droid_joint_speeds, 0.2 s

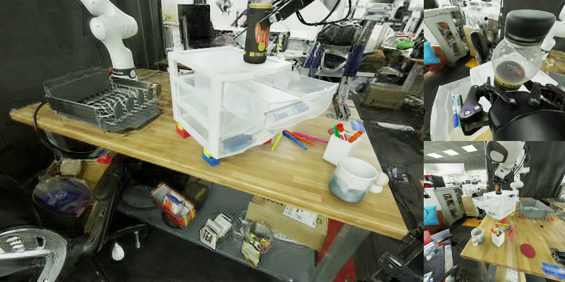R joints 40 27 -53 -100 80 105 69, 711 124 403, 31 77 -56, 92 -38 0, 82. Camera 189 539 450, 73 -40 -56, -47 -88 2

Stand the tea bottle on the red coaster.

[0.00, -0.02, 0.01, -0.01, 0.00, 0.02, -0.01, 0.49]
